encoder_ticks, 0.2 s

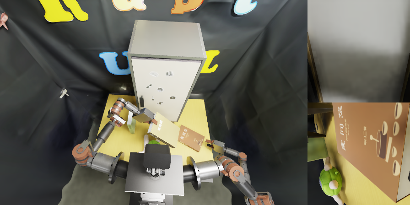R joints -148 55 136 -103 124 71 -6, 260 -506 116, 44 76 -48, -25 -42 -87, 72. L joints 15 94 -60 -108 -83 101 -99, 274 25 502, -21 -73 -65, -11 -64 76, 38. Camera -87 17 1396, 51 2 -86, 6 -100 2
359,2673,3598,879,3464,2852,1974,72,2219,3113,1367,814,1103,3196,923,38

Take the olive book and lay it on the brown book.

359,2673,3598,879,3464,2852,1974,72,2258,3163,1368,822,1146,3170,903,34
